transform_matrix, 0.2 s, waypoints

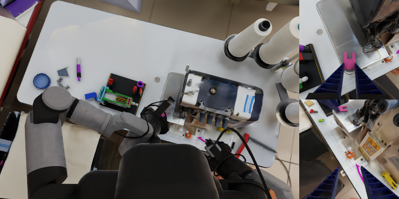R 153 -213 109, 51 47 -72, 68 -74 0, 49. L 275 -51 109, 40 -36 -84, -65 -76 1, 25. Camera 145 -1 1159, 18 0 -98, 0 -100 0
right matrix: 0.530 0.676 0.512 0.153 0.487 -0.737 0.468 -0.213 0.694 0.001 -0.720 0.109; gripper: 0.049
left matrix: 0.640 -0.653 0.404 0.275 -0.547 -0.757 -0.357 -0.051 0.539 0.008 -0.842 0.109; gripper: 0.025

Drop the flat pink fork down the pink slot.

right matrix: 0.530 0.676 0.512 0.153 0.487 -0.737 0.469 -0.213 0.694 0.001 -0.720 0.110; gripper: 0.051
left matrix: 0.649 -0.646 0.402 0.273 -0.542 -0.763 -0.352 -0.051 0.534 0.011 -0.845 0.121; gripper: 0.000
